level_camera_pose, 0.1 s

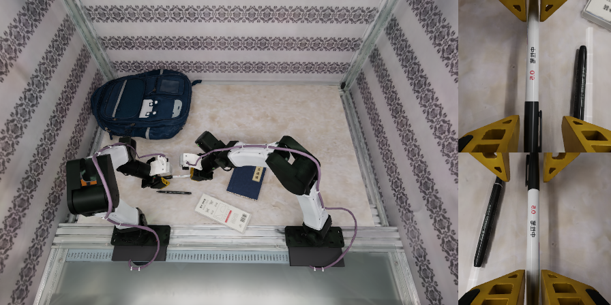R -140 903 416, -66 75 -5, -8 0 100, 9. L -239 907 401, 65 76 4, 8 -1 -100, 29. Camera 954, 0 87 49, 100 0 0
R465726354434575495492500600009 L440727350565576504508499400029

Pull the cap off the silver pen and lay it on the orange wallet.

R465726354435576495492500600000 L440726351566575506510500400029
